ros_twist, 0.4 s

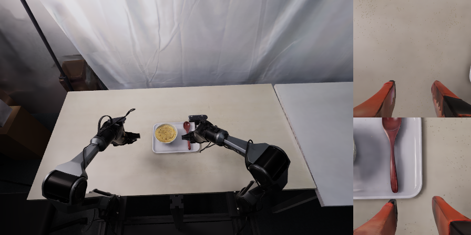R 271 -113 138, 34 0 -94, 5 -100 1, 39. L 270 242 134, 28 4 -96, 14 -99 0, 37. Camera -170 -14 966, 57 0 -82, -3 -100 -2

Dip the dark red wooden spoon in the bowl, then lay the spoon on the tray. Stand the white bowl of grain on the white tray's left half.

right_twist: {linear: {x: 0.002, y: -0.069, z: 0.053}, angular: {x: 0.00, y: 0.00, z: 0.00}}
right_gripper: {position: 0.040}
left_twist: {linear: {x: 0.000, y: 0.000, z: 0.000}, angular: {x: 0.00, y: 0.00, z: 0.00}}
left_gripper: {position: 0.038}
